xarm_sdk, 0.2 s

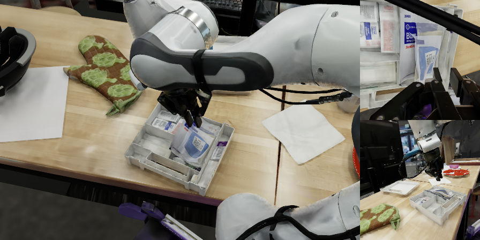R 252 285 136, 5 -35 -94, 25 -90 35, 20. Camera -210 -2 867, 49 35 -80, 58 -82 0
arm.set_servo_cartesian([252.2, 285.2, 135.6, 159.5, 2.2, 14.4])
arm.set_gripper_position(192)

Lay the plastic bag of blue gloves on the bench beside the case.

arm.set_servo_cartesian([234.7, 315.7, 139.4, 158.4, 3.5, 17.7])
arm.set_gripper_position(190)
